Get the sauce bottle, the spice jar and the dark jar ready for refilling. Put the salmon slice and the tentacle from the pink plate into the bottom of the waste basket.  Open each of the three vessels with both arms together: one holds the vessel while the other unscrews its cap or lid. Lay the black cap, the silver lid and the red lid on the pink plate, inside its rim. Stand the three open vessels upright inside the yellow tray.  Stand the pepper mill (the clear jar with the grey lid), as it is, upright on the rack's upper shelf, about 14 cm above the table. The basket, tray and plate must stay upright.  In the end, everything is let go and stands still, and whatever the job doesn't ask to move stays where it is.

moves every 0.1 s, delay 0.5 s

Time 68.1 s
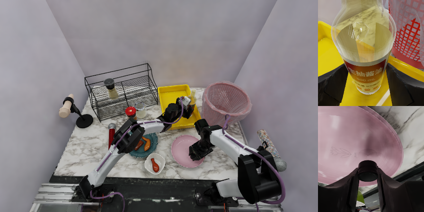C551 R549703323495600500552503414030 L550686399573502568568502427063

R506512495497500495490 L499502501
R506509496497500495490 L500502501
R506506496497500495490 L500502500
R506505495496500495490 L500502500
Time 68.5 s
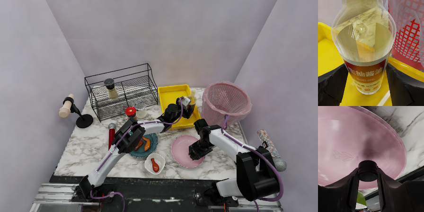C551 R549705324495600501551503414030 L551686399573500568568502427063

R506505494496500495490 L500502500
R507505494496500495490 L500502500
R506504494496500496490 L500502500
R505502495497501497490 L500502500
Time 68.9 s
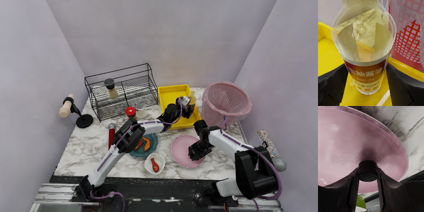C551 R549707324495600501551504414030 L550686400573500568568500427063

R503500496 L499502500
R502499497 L499502500
R501499498 L500502500
L500502500
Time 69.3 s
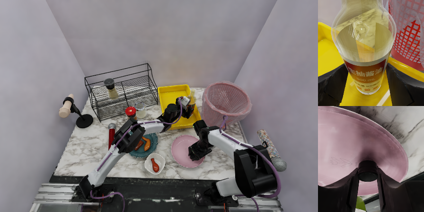C551 R550708324497600500551502414030 L550686400573500568568500427063

L500502500
L499502501
R499499501 L499502501
R499499502 L499502500
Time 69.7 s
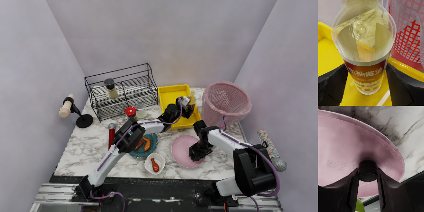C551 R551708323499600499551499414030 L550686400573500568568500427063

R499499502 L500502500
R499499502 L500502500
R499499502 L500502500
R499499501
R499499502501500500514 L500502500499499501524
R499499501501500500512 L499502501499499501524
R499499502501500500511 L499502501499499501524
L499504500
L499506499
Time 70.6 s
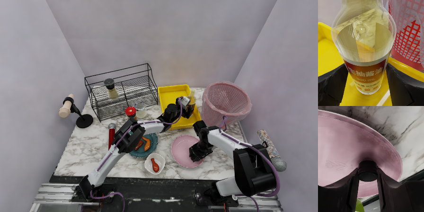C551 R551708323500600498550498414030 L550686400573500568568500427063

L499507499
L498506500
L498506500
L499505500
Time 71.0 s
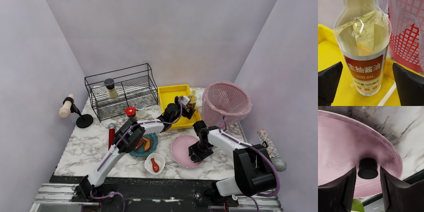C551 R551708323500600498550498414042 L551685400573499568568500427086

R500490501 L491499491
R500480501 L482493482
R500467500 L471490475499498501500
R501459498 L467471473501497498500
